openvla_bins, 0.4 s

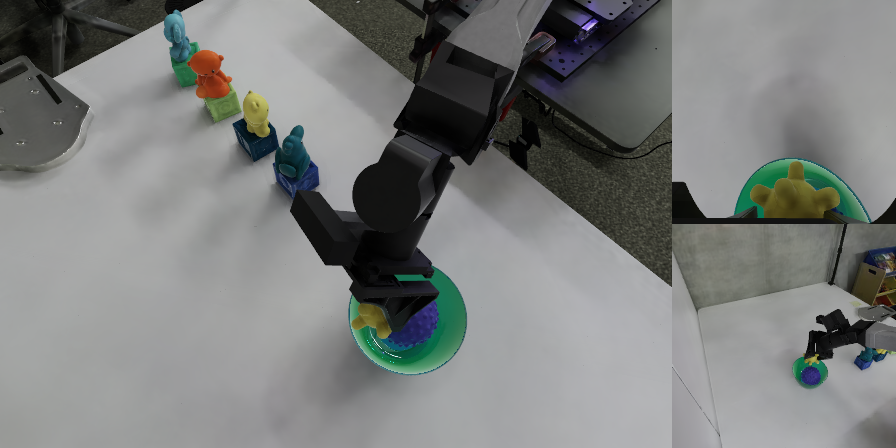R 62 100 514, -32 84 43, -41 -54 74, 50. Camera 627, -1 -45 -89

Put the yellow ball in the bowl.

136 139 135 128 128 128 160
